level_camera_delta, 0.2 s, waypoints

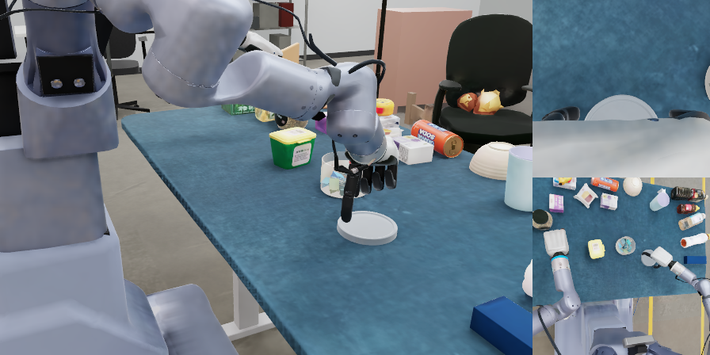R 146 369 780, -40 91 11, 30 2 95, 94, tips -25 75 136, -35 157 141, -32 79 89, -45 82 71, -59 81 57. L 4 270 1230, 17 95 -26, 82 1 57, 52, tips -2 89 127, 14 134 146, 18 81 91, 33 83 75, 50 82 65. Camera 413, 0 38 93, 100 0 0

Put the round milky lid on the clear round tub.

R495505503500500501506t500500500i500500500 L497500509499501500504m500500500
